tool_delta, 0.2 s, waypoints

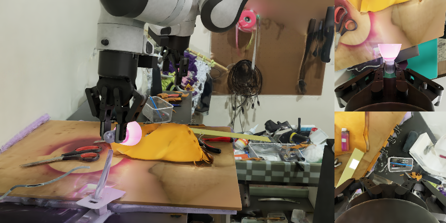R 12 231 1062, -14 94 30, -41 -33 85, 85. L -107 245 618, -10 98 -20, 90 0 -44, 24. Camera 409, 0 31 95, 100 0 0

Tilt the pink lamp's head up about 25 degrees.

R500500499500500500501 L500496503501505502490
